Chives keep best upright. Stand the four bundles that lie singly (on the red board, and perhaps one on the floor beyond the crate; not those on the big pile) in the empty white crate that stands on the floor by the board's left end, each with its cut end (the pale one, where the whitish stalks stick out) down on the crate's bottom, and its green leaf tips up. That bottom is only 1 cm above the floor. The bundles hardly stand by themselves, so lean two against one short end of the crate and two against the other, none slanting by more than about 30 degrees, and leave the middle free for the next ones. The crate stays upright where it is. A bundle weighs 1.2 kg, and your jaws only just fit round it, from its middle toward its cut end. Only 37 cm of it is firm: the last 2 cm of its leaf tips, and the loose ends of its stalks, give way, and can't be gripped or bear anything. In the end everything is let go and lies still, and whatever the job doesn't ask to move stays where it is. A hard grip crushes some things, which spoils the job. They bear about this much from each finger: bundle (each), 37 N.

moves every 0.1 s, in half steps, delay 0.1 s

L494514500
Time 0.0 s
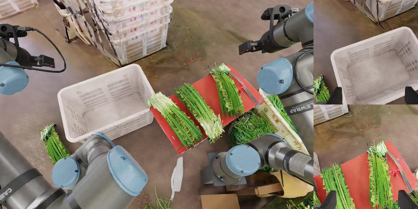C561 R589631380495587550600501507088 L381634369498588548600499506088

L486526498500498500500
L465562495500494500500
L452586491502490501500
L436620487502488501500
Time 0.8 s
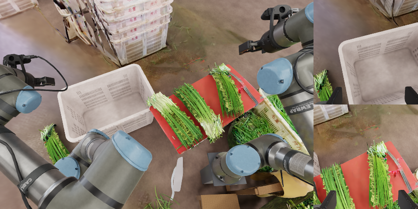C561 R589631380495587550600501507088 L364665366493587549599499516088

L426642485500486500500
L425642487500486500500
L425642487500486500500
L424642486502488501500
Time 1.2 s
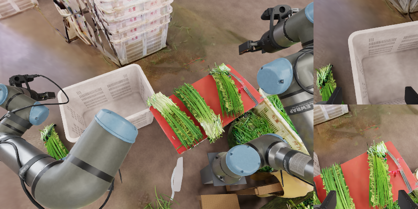C561 R589631380495587550600501507088 L350691364489587548597499524088

L426640485502488501500
L426640485502488501500
L426640485500486500500
L424642484500486500500
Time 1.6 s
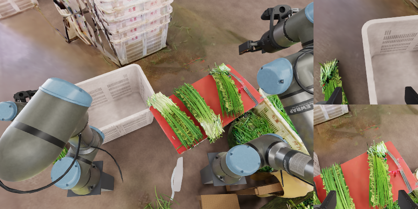C561 R589631380495587550600501507088 L337717361484586548595500532088

L424642484500486500500
L426644485502488501500
L426644485502488501500
L424642486502486501500
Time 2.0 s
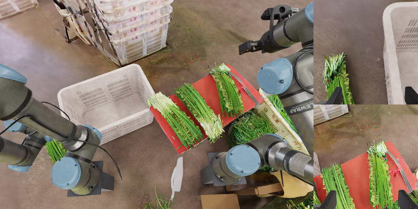C561 R589631380495587550600501507088 L323743359480586547592500539088

L424640486500486500500
L424642486500486500500
L424642486502488501500
L424642484502486501500
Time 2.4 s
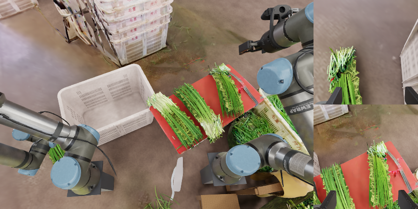C561 R589631380495587550600501507088 L309768356476586546588500547088

L426640485502486501500
L426640485500486500500
L426638485500488500500
L436618487500490500500
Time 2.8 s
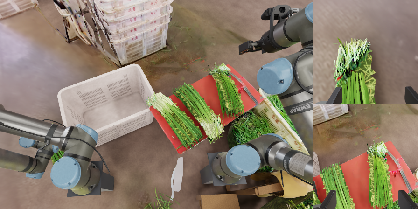C561 R589631380495587550600501507088 L294797353471585544583500555088

L448598490502492501500
L466564493502494501500
L476544495
L490518498
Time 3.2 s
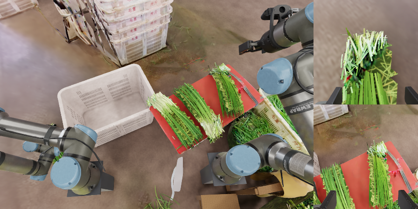C561 R589631380495587550600501507088 L286811352469585543581500558088

L494510500
hold
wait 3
L498508506500498500500
L492516510
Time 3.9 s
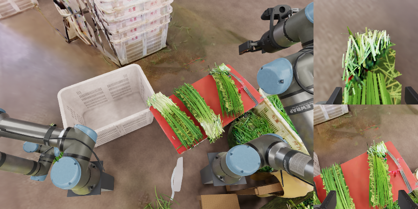C561 R589631380495587550600501507088 L285812352469585543581500559088

L481538520498494499500
L474552526498494499500
L475556531
L479548526
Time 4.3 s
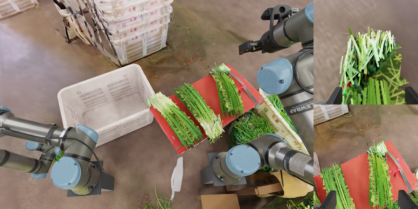C561 R589631380495587550600501507088 L282819356468585542579500561088

L483538521
L486534518
L487532516
L487532516
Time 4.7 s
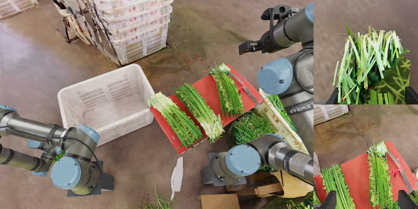C561 R589631380495587550600501507088 L279826360468585542579500561088

L487532516
L486530518
L494528510
L498524504
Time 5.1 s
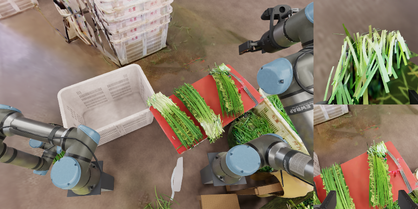C561 R589631380495587550600501507088 L276832363468585542579500561088

L517516479
L529506460
L541500446
L540496449
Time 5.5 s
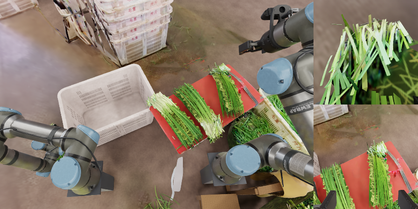C561 R589631380495587550600501507088 L280834358468585541579500561088

L532494459
L526494467
L521494474
L521494474
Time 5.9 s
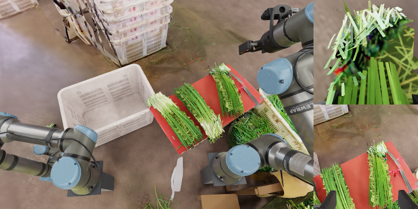C561 R589631380495587550600501507088 L285833351468585541579500561088

L515494480
L510496485
L505498493500498500460
L503500497500498500460
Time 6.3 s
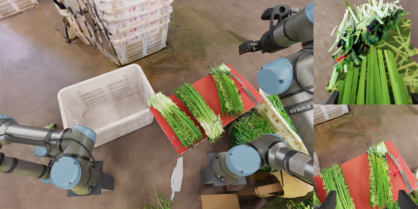C561 R589631380495587550600501507088 L288833348468585542579500561087

L500500500500498500460
L500500500500500500460
L500500500500500500460
hold
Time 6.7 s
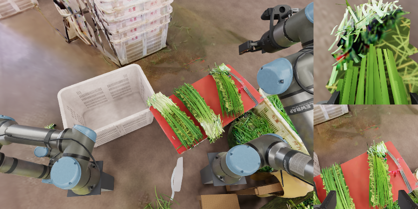C561 R589631380495587550600501507088 L288832348468585541579500562086

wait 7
L500490500
L500480500
L500448500
L496422500
L496386500
L494370500
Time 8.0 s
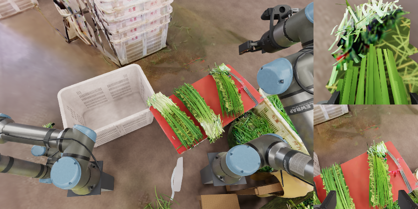C561 R589631380495587550600501507088 L289823348468585541579499562086

L494352500
L496350500
L496348500
L496348500
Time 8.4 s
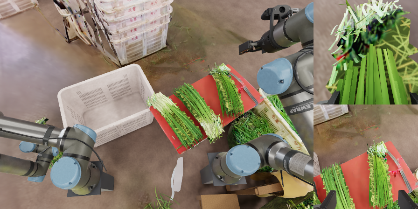C561 R589631380495587550600501507088 L289798348468585541579499562086

L496348500
L496348500
L496348500
L496348500
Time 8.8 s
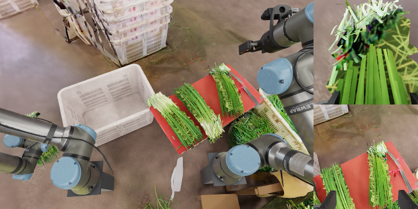C561 R589631380495587550600501507088 L289771348468585541579499562086

L497348501499502502490
L497350501
L501358503497518501490
L504370506496530498490
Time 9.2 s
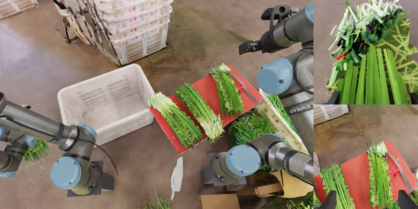C561 R589631380495587550600501507088 L289745348469586541580499561086

L517392518494548498490
L530410527493556497490
L555438544492562499490
L568452556491562501490
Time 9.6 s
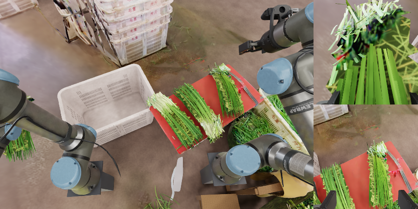C561 R589631380495587550600501507088 L293727351485588545594499535086

L592480572491562501490
L601492580489562500490
L614504587489562500490
L613504589490560503490
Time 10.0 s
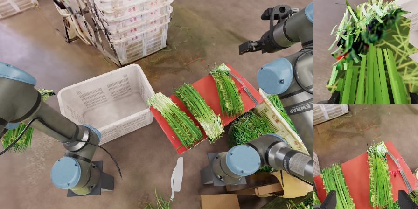C561 R589631380495587550600501507088 L311724364503591542600499496086

L615506590490562504490
L615508590490562504490
L614508592491562505490
L613508589491560505490
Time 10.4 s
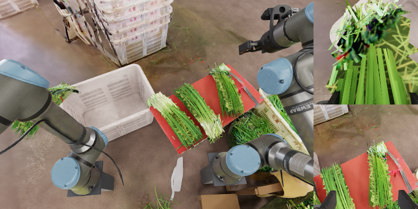C561 R589631380495587550600501507088 L332726380516594531591499458086

L613508589493560508490
L613508589493562508490
L608508585494558509490
L600508579494554509490
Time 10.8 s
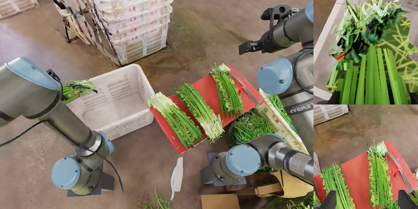C561 R589631380495587550600501507088 L353728396522596519568499427086

L580506563495544507490
L565504552498536506490
L540500534498522504490
L529500525498516504490
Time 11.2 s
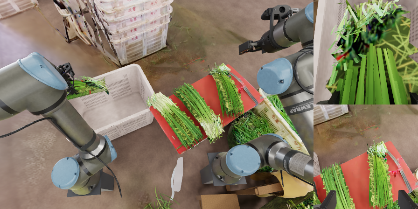C561 R589631380495587550600501507088 L367729407523597510546499411086

L508498512499506502490
L503498508
L497496503
L499496502
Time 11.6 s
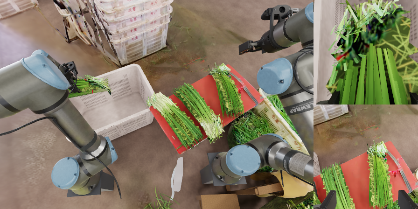C561 R589631380495587550600501507088 L370729409522597509542498409086

L499496502
L499496502
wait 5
L499512502499500502490
L499526502498500504490
L496562505496500509490
L495588507493500512490
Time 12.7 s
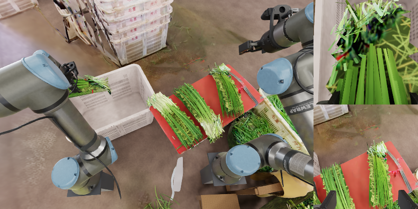C561 R589631380495587550600501507088 L369731410520598509542499409086

L494620510491502516490
L494632510491502518490
L492638510490500520490
L491636507489500521490
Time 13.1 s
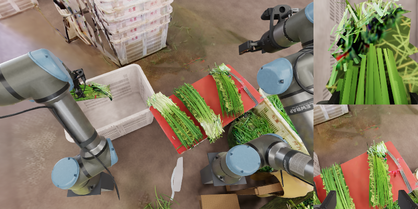C561 R589631380495587550600501507088 L368752412510599504542500409086

L485622505486500529490
L483612500484502534490
L479596494480500539490
L479588489478500543490
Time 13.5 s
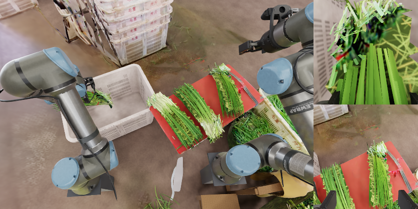C561 R589631380495587550600501507088 L366774412492600495542499409086

L473578487478500545490
L470574484479500546490
L464568481480500544490
L465564479481500542490
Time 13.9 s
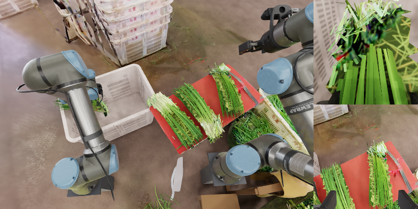C561 R589631380495587550600501507088 L361787410465592483542499409086

L470554484482500534490
L477548487486500524490
L489536491492500514490
L496532494494502509490
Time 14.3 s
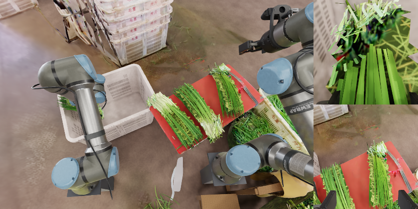C561 R589631380495587550600501507088 L356797408448581475542499409086

L500526496498500506490
L499524497
L500518496498500504490
L501514498
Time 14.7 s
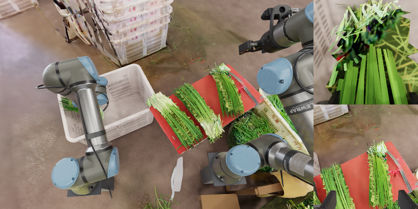C561 R589631380495587550600501507088 L355801408445579474542500409086

L501508498
L502508496
L502508496498500499514
L502508496
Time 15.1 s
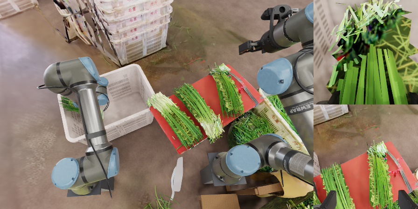C561 R589631380495587550600501507088 L355801408444578474542500409086

L502508496
L502508494
L502506494
L502504496
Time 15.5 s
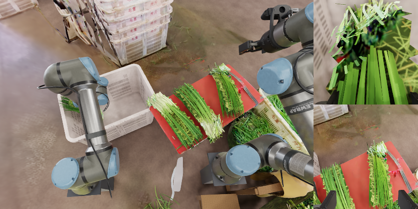C561 R589631380495587550600501507088 L355802408444578473542499409088

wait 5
L502504501
L502508501
L507518503
L511524505
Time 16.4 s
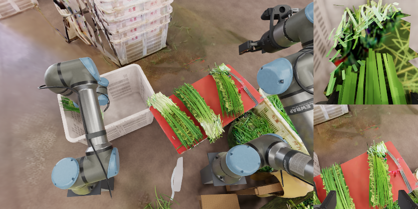C561 R589631380495587550600501507088 L356804407444578473542499409088

L518528509
L523526512
L543504522
L562484529
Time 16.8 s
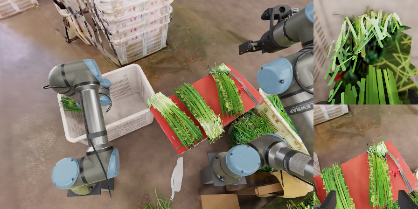C561 R589631380495587550600501507088 L359808409444578473542499409088

L569446528502494496500
L562420523505488493500
L547382506510476487500
L537366493513470484500
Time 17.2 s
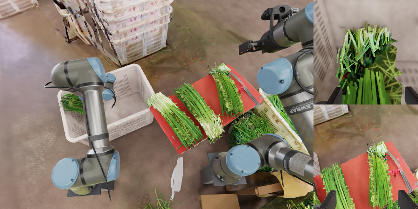C561 R589631380495587550600501507088 L371798413448580471546498411088

L528348483515464480500
L525346480516462481500
L524342477519462480500
L524342477518462482500
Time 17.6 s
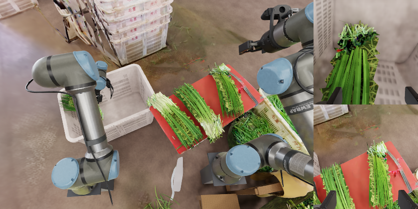C561 R589631380495587550600501507088 L377772409465588469565499424088

L526344478520462482500
L526346478519462484500
L540362475523462486500
L551376475522462487500
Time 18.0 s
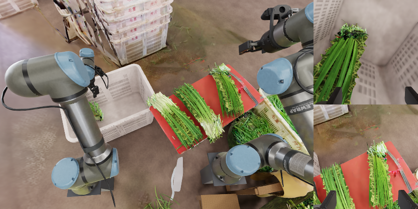C561 R589631380495587550600501507088 L382744405482595474581499441088

L574402472524462488500
L586416470524462488500
L610444467523464490500
L623458468525464491500
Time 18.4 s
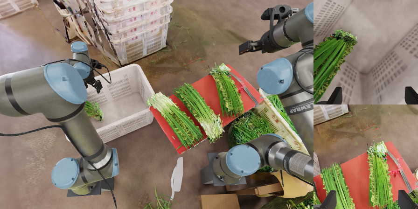C561 R589631380495587550600501507088 L396727400494599485592500462088

L642478465526464493500
L647486462526462495500
L654492461525462497500
L651492462525462497500
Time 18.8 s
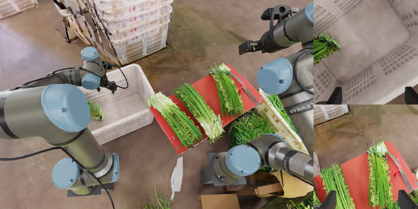C561 R589631380495587550600501507088 L421723393500600500599500485088

L653492463529462499500
L653494463528462501500
L651494462527464502500
L649492461524464503500
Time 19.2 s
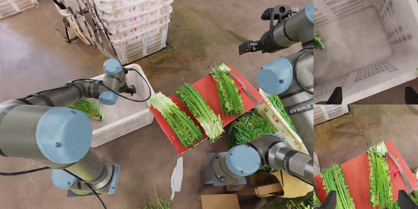C561 R589631380495587550600501507088 L449722386498599516600500509088

L649494461524464505500
L651492462526462506500
L653492463527462509500
L651492462525462508500
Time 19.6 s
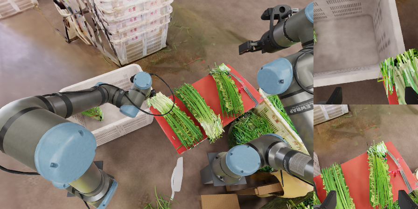C561 R589631380495587550600501507088 L476721379489595530595501532088

L649494463523464512500
L644494464521464511500
L625494469519470512500
L604494473516474509500
